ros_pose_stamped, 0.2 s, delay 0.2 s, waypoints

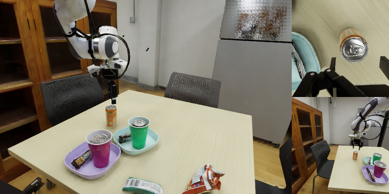R 678 126 142, 0 -1 -100, 71 71 -1, 74. Camera -14 -329 481, 87 34 -36, 38 -93 2
pose: {position: {x: 0.6780, y: 0.1263, z: 0.1417}, orientation: {x: 0.384, y: 0.923, z: -0.005, w: 0.003}}
gripper: {position: 0.0739}

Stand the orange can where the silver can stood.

pose: {position: {x: 0.6709, y: 0.1278, z: 0.1937}, orientation: {x: 0.382, y: 0.924, z: 0.000, w: 0.001}}
gripper: {position: 0.0737}
